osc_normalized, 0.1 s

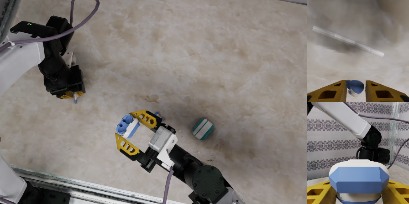R 220 68 241, 36 91 20, 93 -37 0, 44. L 308 265 40, -21 -16 -97, 45 -89 5, 16. Camera 151 -7 779, 24 6 -97, 21 -98 -1

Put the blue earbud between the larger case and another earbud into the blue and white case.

[0.000, 0.000, 0.000, 0.000, 0.000, 0.000, 0.28, -0.014, -0.050, 0.083, -0.057, -0.072, -0.073, 0.74]
